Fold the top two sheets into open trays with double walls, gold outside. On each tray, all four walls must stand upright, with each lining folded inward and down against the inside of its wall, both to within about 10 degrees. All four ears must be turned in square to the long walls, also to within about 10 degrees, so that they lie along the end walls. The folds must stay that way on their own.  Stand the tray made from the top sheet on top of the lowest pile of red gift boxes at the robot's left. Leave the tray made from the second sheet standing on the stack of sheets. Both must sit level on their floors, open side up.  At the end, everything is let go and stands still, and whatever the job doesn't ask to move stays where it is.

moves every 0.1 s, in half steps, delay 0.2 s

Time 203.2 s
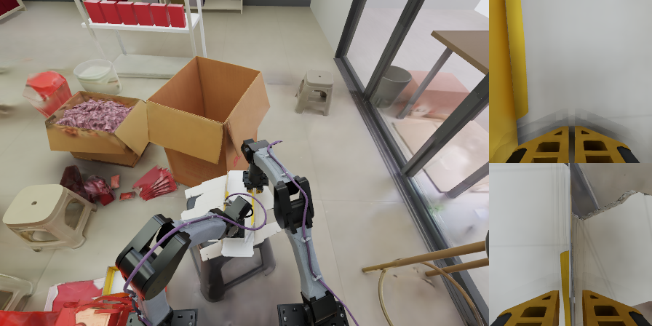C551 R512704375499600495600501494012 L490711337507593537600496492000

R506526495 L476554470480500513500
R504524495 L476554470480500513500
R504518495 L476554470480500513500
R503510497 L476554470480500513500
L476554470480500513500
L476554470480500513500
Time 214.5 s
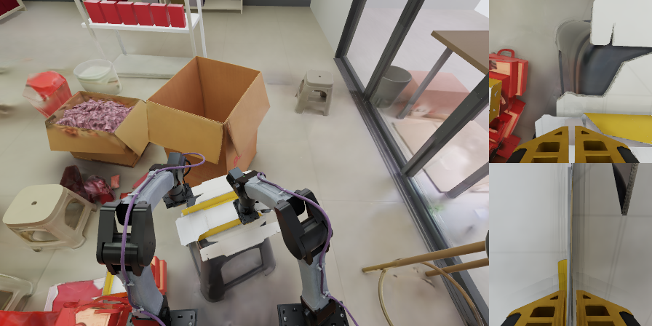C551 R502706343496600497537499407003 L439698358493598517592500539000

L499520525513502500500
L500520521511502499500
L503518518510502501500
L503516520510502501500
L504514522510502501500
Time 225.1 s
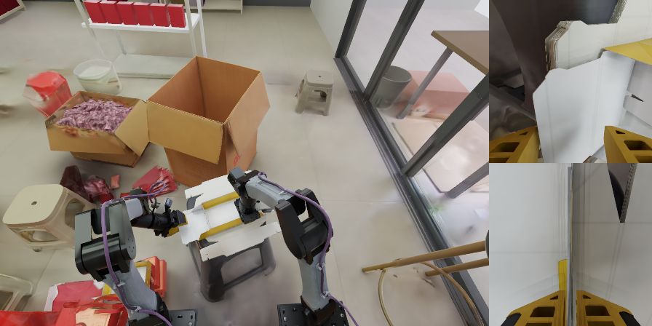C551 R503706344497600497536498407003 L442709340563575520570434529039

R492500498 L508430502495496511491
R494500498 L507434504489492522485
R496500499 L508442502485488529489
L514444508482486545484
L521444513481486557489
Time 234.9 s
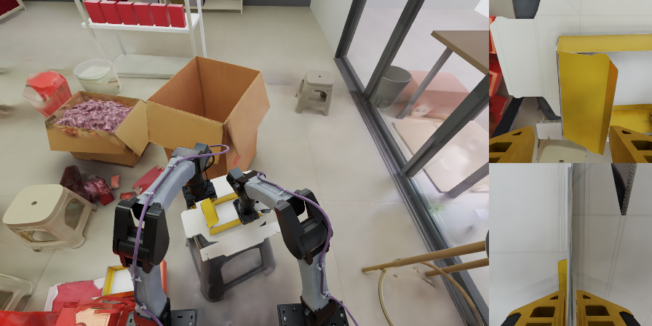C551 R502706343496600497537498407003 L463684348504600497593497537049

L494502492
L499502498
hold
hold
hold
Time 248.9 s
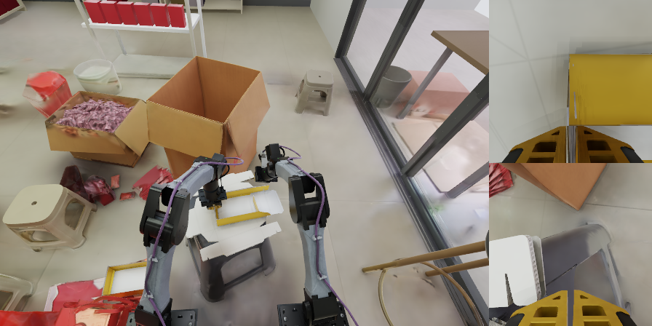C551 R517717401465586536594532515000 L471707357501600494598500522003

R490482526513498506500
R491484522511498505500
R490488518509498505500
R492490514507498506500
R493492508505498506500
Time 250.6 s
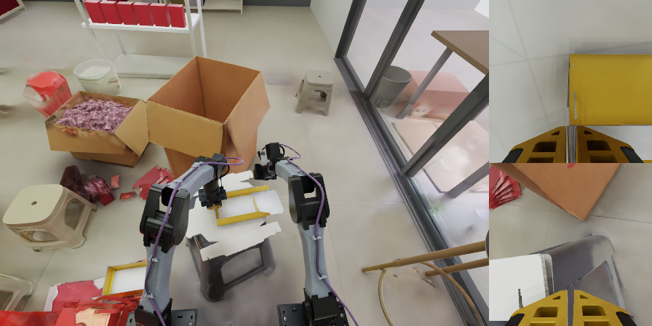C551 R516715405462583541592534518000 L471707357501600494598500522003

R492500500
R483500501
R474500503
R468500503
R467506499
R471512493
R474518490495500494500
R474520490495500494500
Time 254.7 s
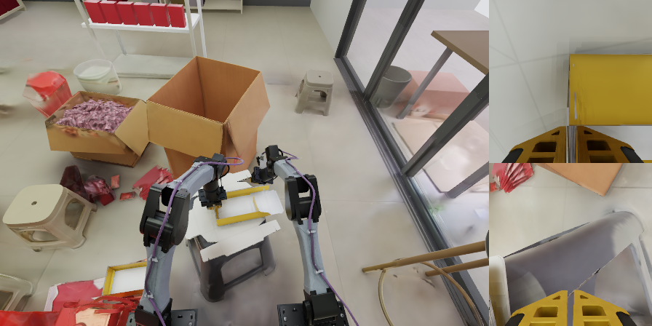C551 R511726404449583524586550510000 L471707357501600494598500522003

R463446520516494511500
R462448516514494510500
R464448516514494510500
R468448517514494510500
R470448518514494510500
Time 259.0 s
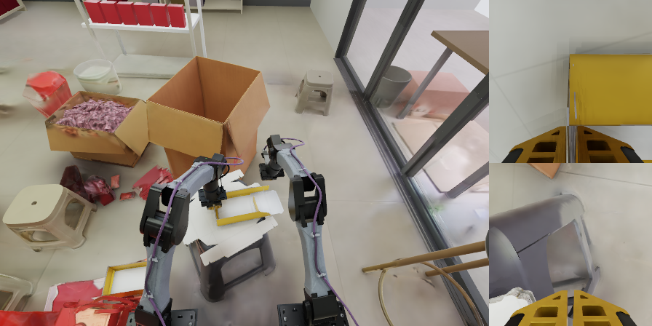C551 R526710394487597519598510518000 L471707357501600494598500522003

R500492479502500486500
R507470504508504494500 L503500503
R504464507509504497500 L503500503
R503464509509504497500 L503500503
R503464509509504497500
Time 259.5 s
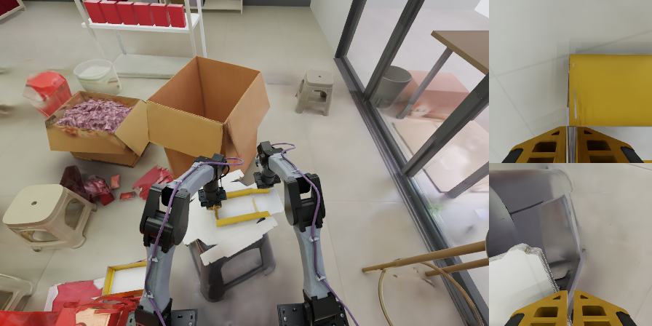C551 R524714387496599513598502521000 L471707357500600493598501522003

R502464509509504498500
R498466508508502500500
R496474505506502500500
R498488501
hold
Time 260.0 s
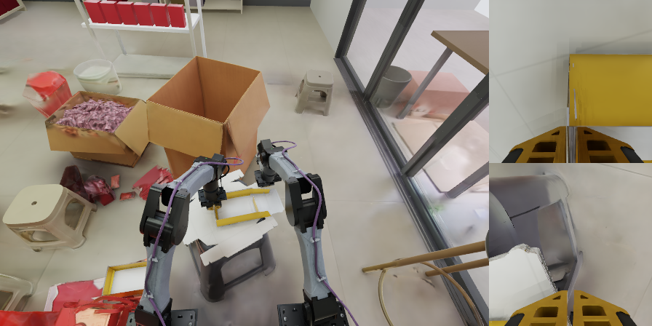C551 R525709388497599517598499520000 L471707357501600493598501522003

R499508498
R501508498
R501508498
R501508498
R501508498
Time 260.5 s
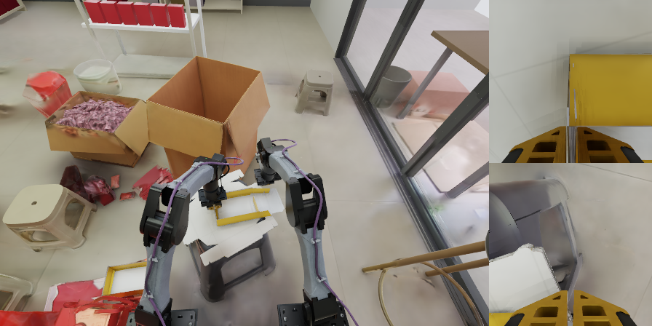C551 R524709388497599517598499520000 L471707357501600494598500522003

R501506498
R501506498
R501506498
R501506498
R500504500
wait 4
R494486507508498507500
R488468513517498513500
R488464498517498511500
R487450496519500512500
R489448480518502510500
R489458466516504509500
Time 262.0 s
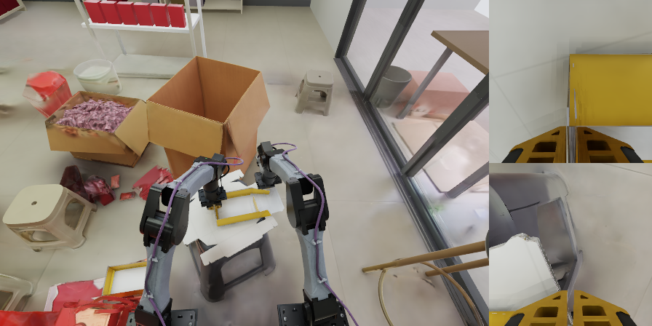C551 R525710384497598518598499520000 L471707357501600494598500522003

R485470454513504506500
R482472457511504503500
R481472473513504504500
R478474483511502503500
R481476488511502503500
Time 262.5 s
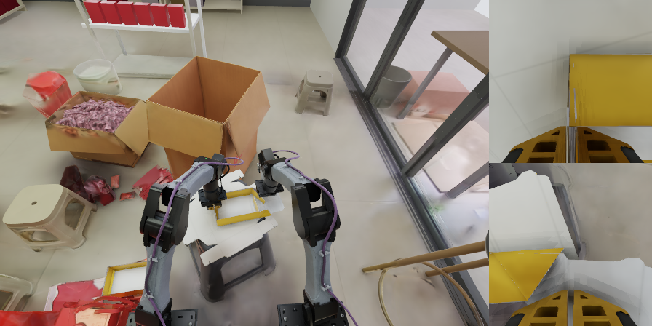C551 R524708372497598518598500519000 L471707357501600494598500522003

R481476492511502503500
R483476493511502503500
R489474503511502503500
R490474505510502503500
R491476503508500502500
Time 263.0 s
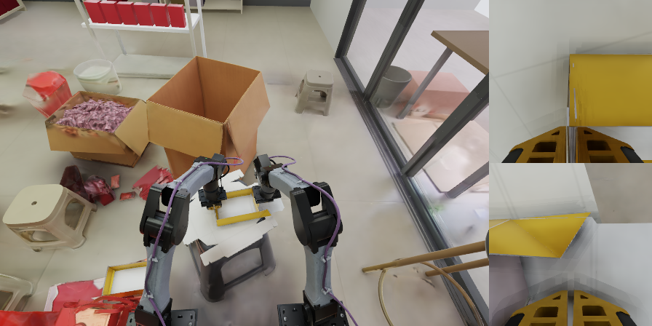C551 R521709367497598518598500519000 L471707357501600494598500522003

R490478499508498502500
R489478495506496502500
R489478495506496502500
R491476502506498502500
R495476503506498502500
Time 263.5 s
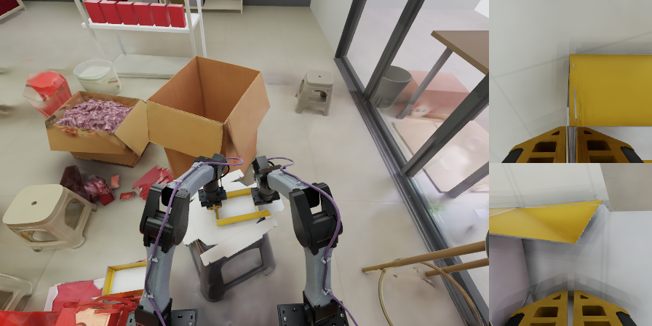C551 R520709365497599517598500520000 L471707357501600494598500522003

R496476505508500502500
R496476505508500502500
R496476505506500502500
R496476505508500502500
R496478505506500502500
R499484504
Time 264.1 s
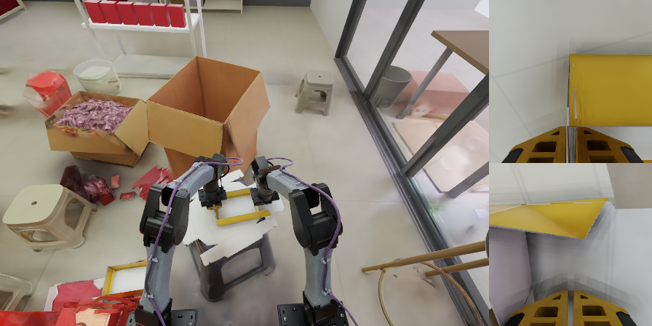C551 R520708365496598518598500520000 L471707357501600494598500522003

R499496504
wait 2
R521494494496496501500
R540486485491492502500
R555460498494488513540
R564436511498486522540
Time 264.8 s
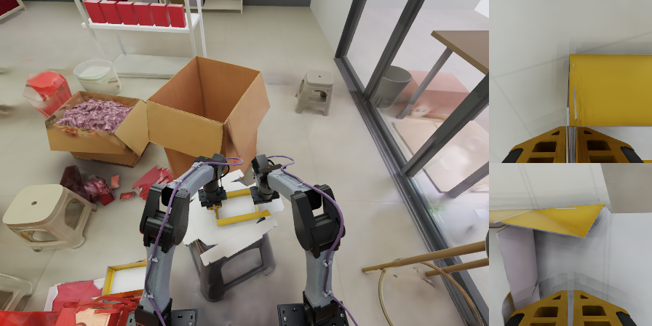C551 R520706366496598520598500522000 L471707357501600494598500522003

R541458508488488553540
R510482503482488580523
R496494493478488594515
R496496486475488597500
R506502493478492594500
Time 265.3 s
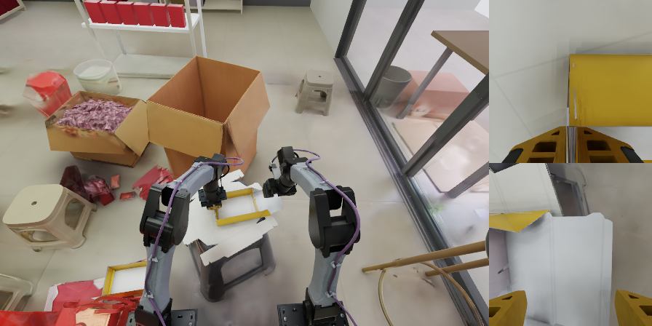C551 R533698369471594517595525520061 L471707357501600494598500522003

R513500500484494589500
R516526509491498571500
R516548517497498553500
R492558498495496530500
R475556484494496515500
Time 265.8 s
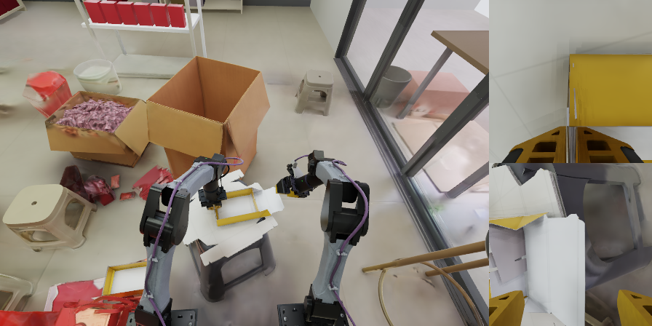C551 R542702371437577512577562514061 L471707357501600494598500522003

R471534485497496510500
R476524489497496510500
R486512498499498510500
R492510500499500510500
R492510500499500510500
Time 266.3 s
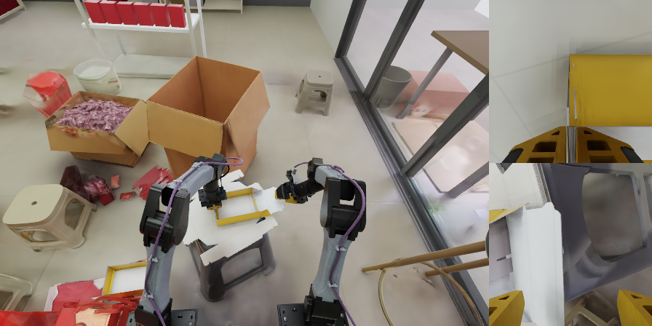C551 R540708369435575509576564514061 L471707357501600494598500522003

R492510498499500510500
R492510498497500510500
R493510496497500510500
R493510496496500507500
R495510494
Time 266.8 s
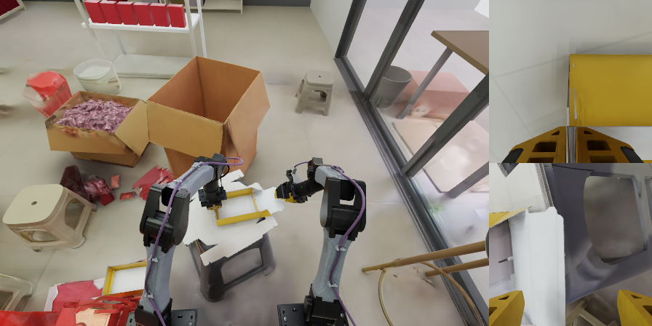C551 R539708369434574510575565515061 L471707357501600494598500522003

R497506495
hold
hold
hold
R486486506506502500481
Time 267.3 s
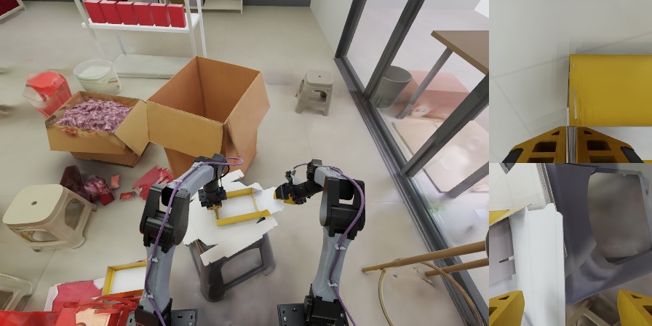C551 R538709369432573509573567514061 L471707357501600494598500522003

R471472514513504498481
R460476507511504499489
R455470505511500497500
R467456505509500497500
R482448503507500498500
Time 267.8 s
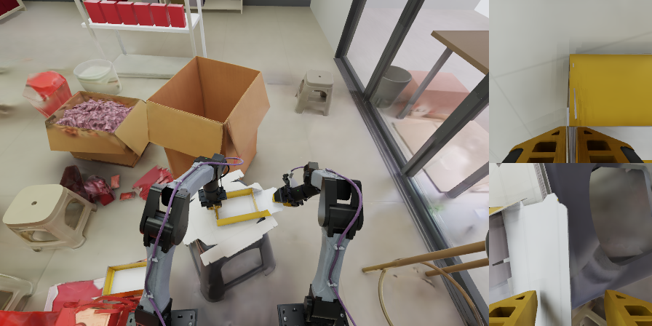C551 R533712366432572507573567513042 L471707357501600494598500522003

R502434513509502497494
R513426520512504495494
R509416517512504489489
R504408514509504484491
R505406512510508474485
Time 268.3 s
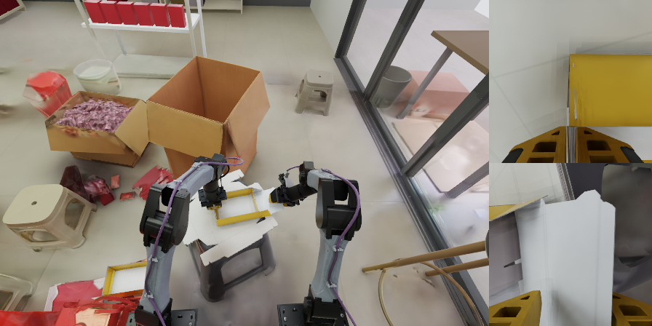C551 R531709367432573508573567514033 L471707357501600494598501522003

R506412514511512464489
R490424505513512450484
R477438499516512438489
R494456498519510430495
R523474501518510426500
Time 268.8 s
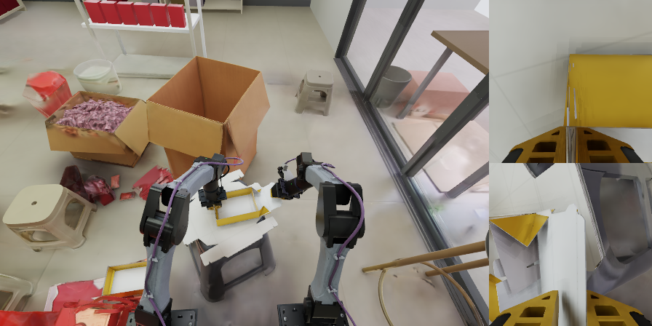C551 R528699367446583513584552515006 L471707357501600494598500522003

R542472513522516421500
R544458519525518416500
R535460517526516412500
R529468515524514411500
R529466515524514413500
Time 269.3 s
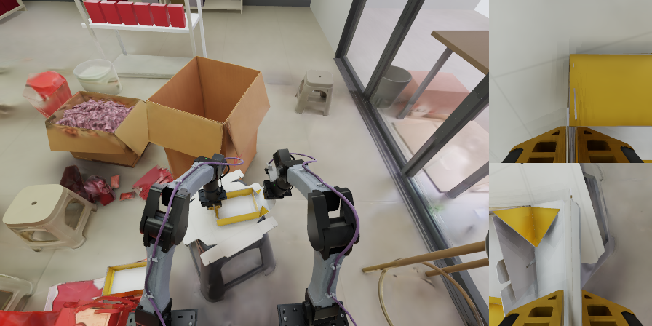C551 R525699366483597518597514520005 L471707357501600494598500522003

R531466514523512415500
R517472511523510423523
R503478509521506429523
R495484503513504462512
R492488498505502491500
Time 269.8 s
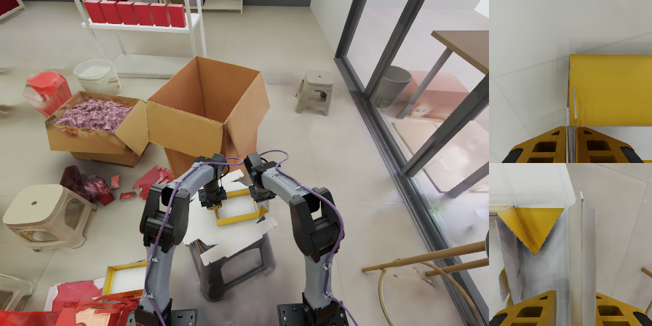C551 R521700365522594527593472522027 L471707357501600494598500522003

R505486497
R509486498
R511486499502506499500
R510484501503504497500
R510484501503504497500
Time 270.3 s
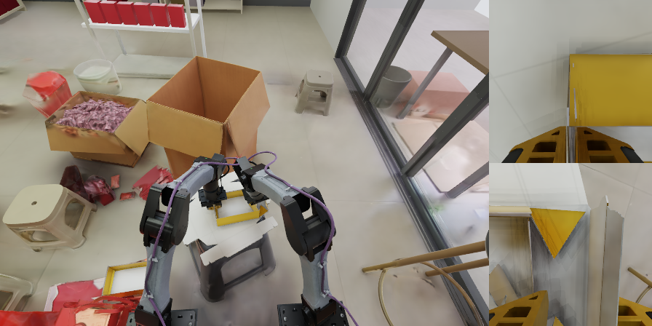C551 R518700365525593528592468523027 L471707357501600494598500522003

R510484501503504497500
R510484501503504497500
R509486498
R506486500
R506486500
R506486500
R506486500
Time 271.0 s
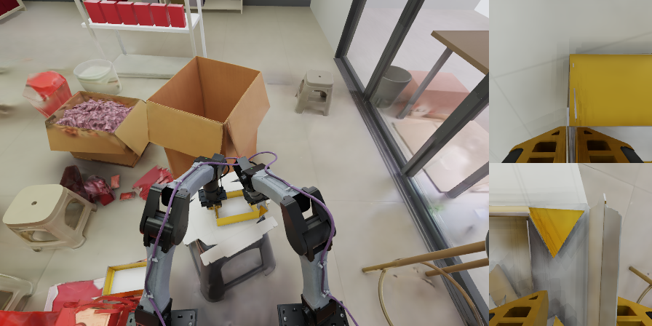C551 R519700365525593528592468521027 L471707357501600494598500522003

R506488502
R503488505
R502488509
R501488511506500500500
R499490510506500500500
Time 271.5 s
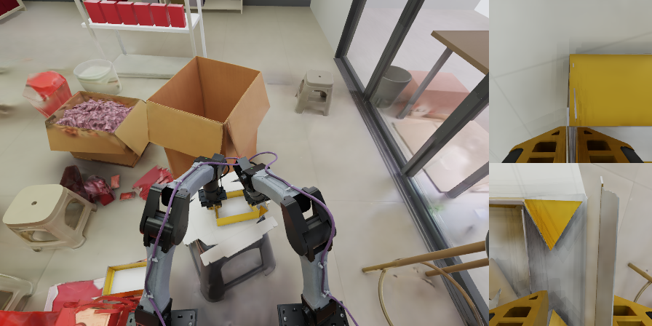C551 R519700363526593526592468522027 L471707357501600494598500522003

R499492510
R500496508
R498498508
R498498508
R496498507
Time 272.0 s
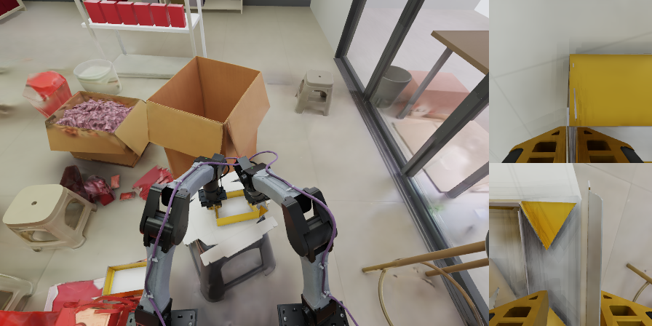C551 R520699364527592527592467521027 L471707357501600494598500522003

R496498505
R497500503
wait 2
R473502500494492540519
R444500498485484579519
R443496494482486595522
R444498485480486594513
R446506480480484588522
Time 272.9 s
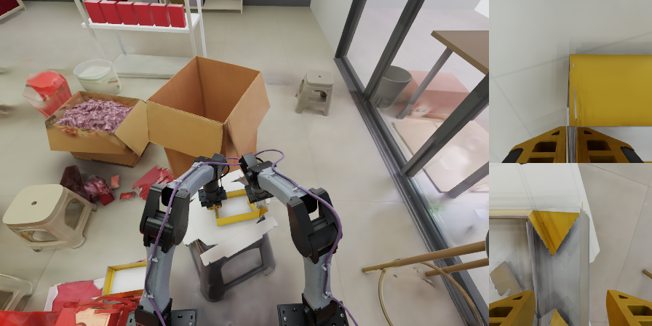C551 R519696366505596526597490521052 L471707357501600494598500522003

R446510480481482586516
R458532481477484583521
R468554482475488578513
R473562479475490570507
R472572475475490563500
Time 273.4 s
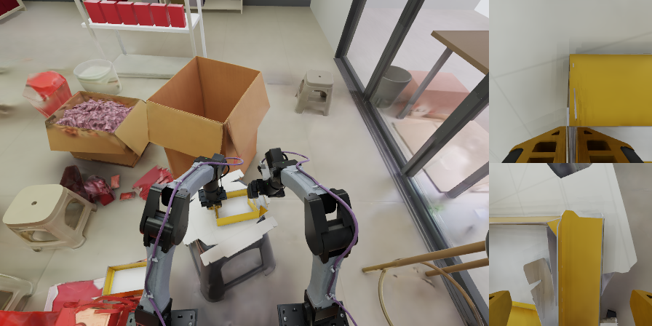C551 R518696367462591519592534520086 L471707357501600494598500522003

R471564471476494551500
R471546472480496540500
R455516476488496528494
R441496474492496519494
R444490477494500505500
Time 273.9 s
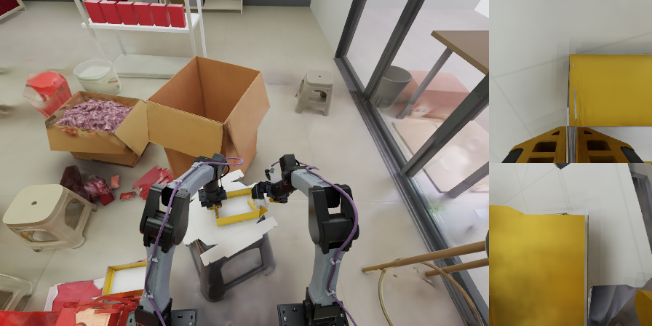C551 R518702366444582513583554516084 L471707357501600494598500522003

R449482481497502491500
R452478486501502482500
R458480487505504476500
R456492481499500483500
R453504469495494490500
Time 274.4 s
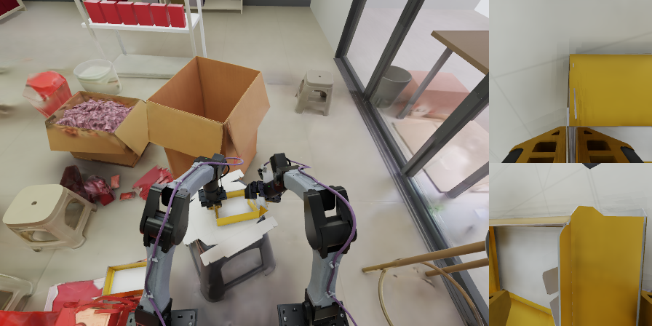C551 R511699365451586516587547516081 L471707357501600494598500522003

R462508472492494498500
R476508476491496502500
R483506478491498503500
R483506478490498505500
R483506478490498505500
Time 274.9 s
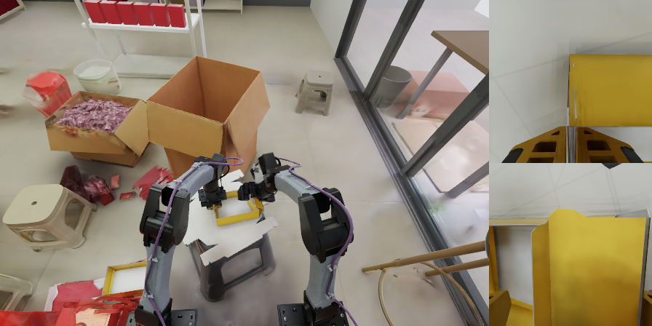C551 R507699364456588517590541518081 L471707357501600494598501522003

R483506478491496503500
R485506481493496504500
R486504483493496504500
R489504486494498505500
R493504488494498505500
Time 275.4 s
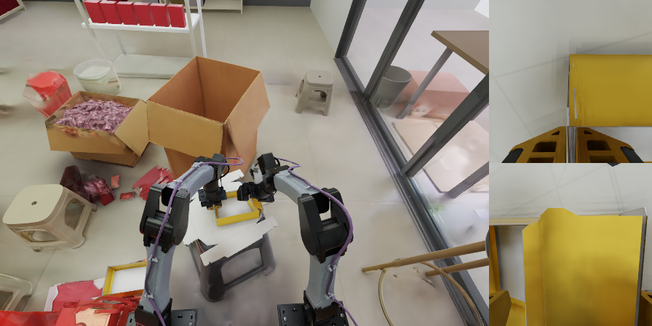C551 R506699363456588516589541518081 L471707357501600494598501522003

R495504490494498505500
R495504490494498505500
R496504493
R500506494
R501506496
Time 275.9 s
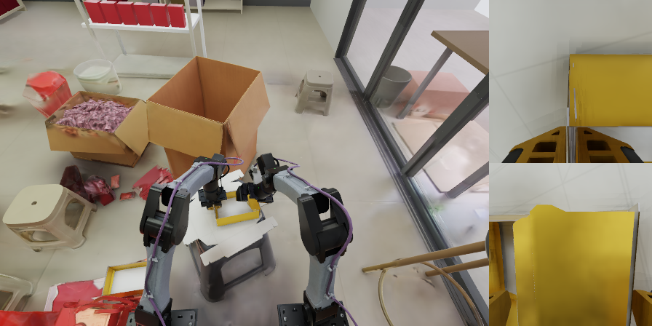C551 R505699362454588514588543518081 L471707357501600494598501522003

R501506496
R502506499
R502506499
R502506499
R502506499
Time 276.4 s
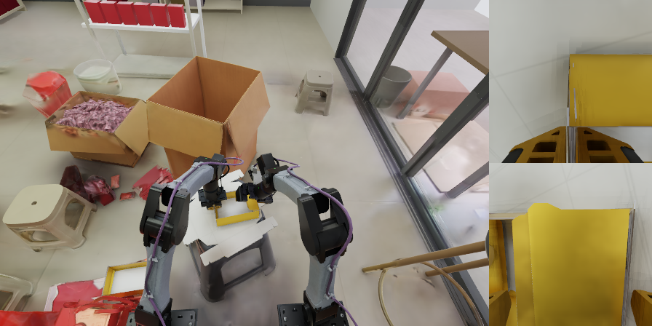C551 R504699362454588514588544518081 L471707357501600494598501522003

R502506499
R502506499
R502506499
R502506499
R502504499
R502504501
R501504502
R501502502
R524478490500502471500
R546452480499504441500
R552422493507500435478
R552394515519496443478
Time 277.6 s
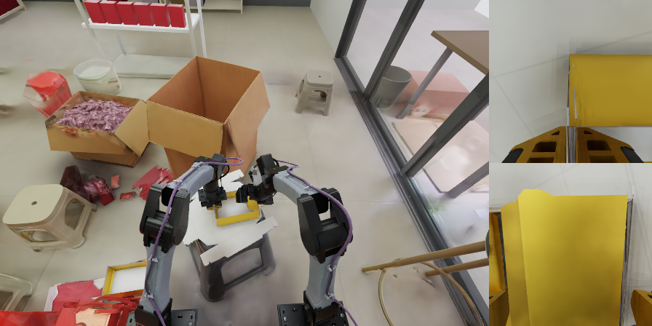C551 R506699358461592509592537516081 L471707357501600494598501522003

R562414529521498450478
R569434533521498450489
R548450527523498459494
R525456522522498469500
R513466519519498479500
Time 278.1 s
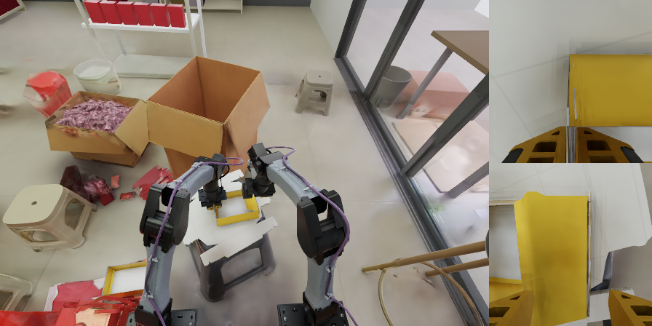C551 R512688361486598514598511519049 L471707357501600494598500522003

R511464520517500484500
R514464523516502488500
R516464524515502490500
R514466523515502492500
R512466522515502492500
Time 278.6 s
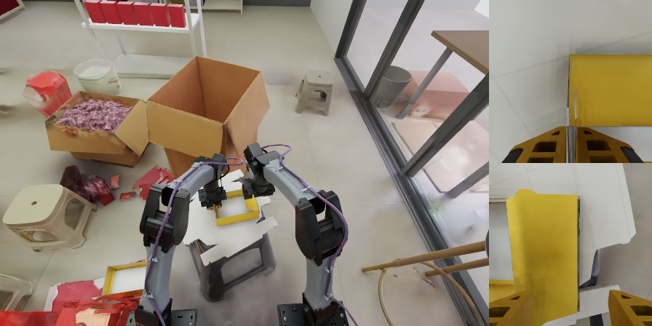C551 R512688361492598515598505521049 L471707357501600494598500522003

R511470520514502494500
R507476512509500497500
R505482506507500498500
R501484504
R499488502
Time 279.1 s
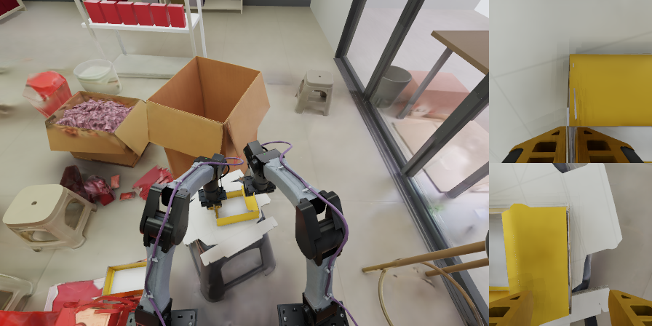C551 R513686363496598520598500520049 L471707357501600494598500522003

R498492501
hold
hold
hold
hold
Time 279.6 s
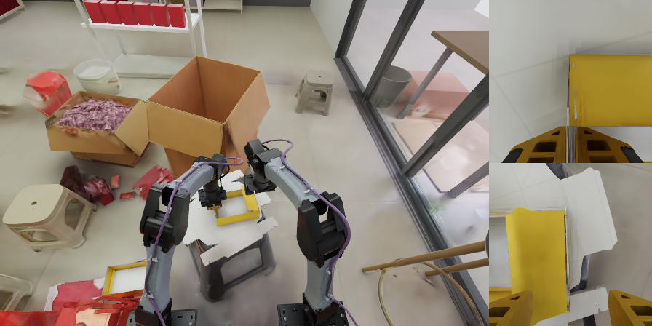C551 R513684364496597522598500520049 L471707357501600494598500522003

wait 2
R491526503501500502522
R483550509505502504522
R484572506503502503512
R486586506
R491588510
R492592512503504503500
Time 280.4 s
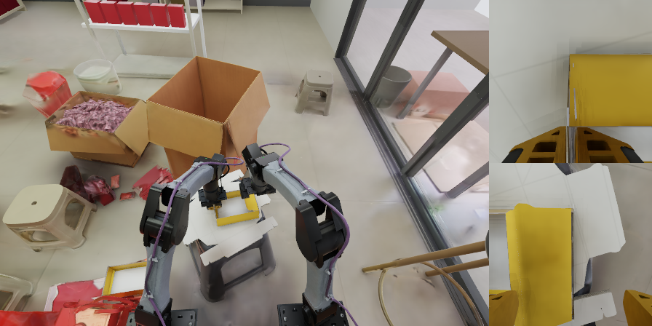C551 R512690363495597522598500522070 L471707357501600494598500522003

R502598509499504502488
R508600507498504499488
R511588503496504499493
R517584499492506498488
R520578496490504497488
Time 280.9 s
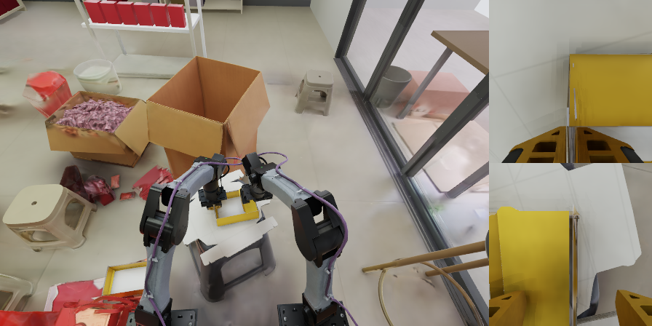C551 R511699363494597525598500522059 L471707357501600494598500522003

R520572496490504497493
R522568490489504497483
R522566488489504497483
R514556488489504497477
R508550488489504497485
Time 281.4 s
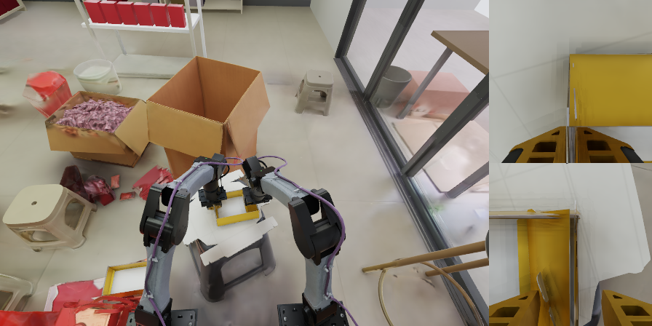C551 R511702364494597525598500522031 L471707357501600494598500522003

R510548488489504497477
R512548489489504497483
R507542490490504497495
R498538491490502499500
R498538491489502501500
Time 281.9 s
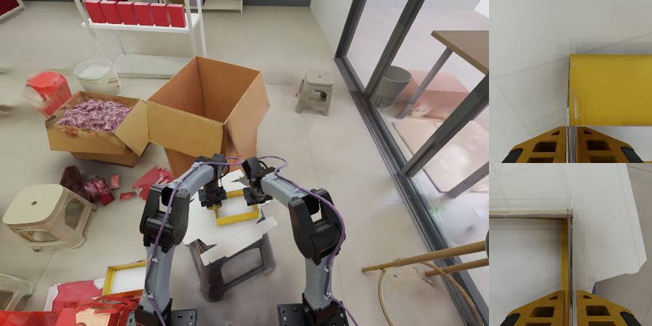C551 R512702364496596526598499522004 L471707357501600494598500522003

R500538492489502501500
R500538492489502501497
R500538492489502501497
R500538492489502501497
R500538492489502501497
R502536492490504499497
R503536490490504499497
R503536489490504499497
R503536489490504499497
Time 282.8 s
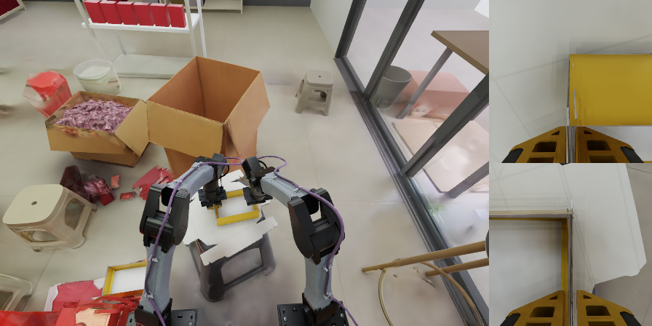C551 R512703364496596526597498522004 L471707357501600494597500523003

R503536489490504499497
R503526489490504499497 L499504498
R503518489490504499497 L499506498
R503514489490504499540 L499506498498502501540
R503512490491504502540 L499506498499502502540
R503498490491504502527 L499492498499502502527
R502480492493504502500 L499478498
R502446492495504503500 L497436497
